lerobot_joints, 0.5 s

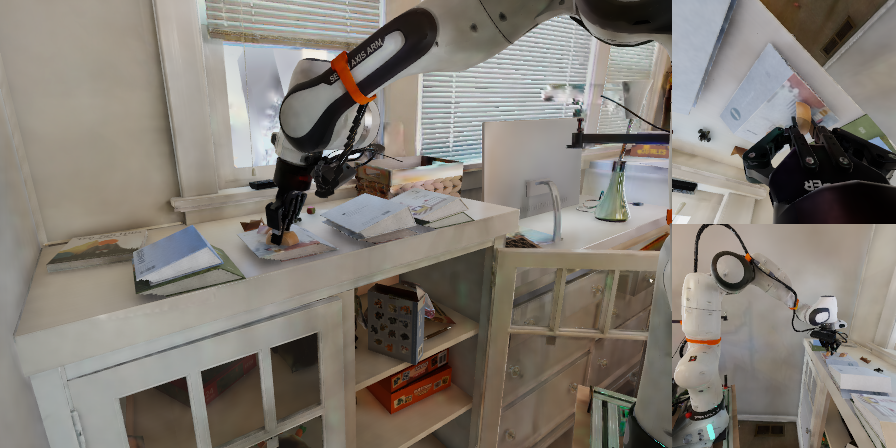R joints 0 7 -1 -114 5 140 -20, 659 -6 39, 31 4 -95, -25 97 -4, 24. Camera 127 547 277, 55 -79 -27, -82 -57 -3
{"j1.pos": -0.2, "j2.pos": 6.7, "j3.pos": -1.1, "j4.pos": -114.3, "j5.pos": 5.1, "j6.pos": 139.7, "j7.pos": -20.3, "grip.pos": 28}

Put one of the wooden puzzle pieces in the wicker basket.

{"j1.pos": -0.1, "j2.pos": 2.0, "j3.pos": -1.5, "j4.pos": -112.7, "j5.pos": 4.2, "j6.pos": 133.6, "j7.pos": -18.9, "grip.pos": 0}
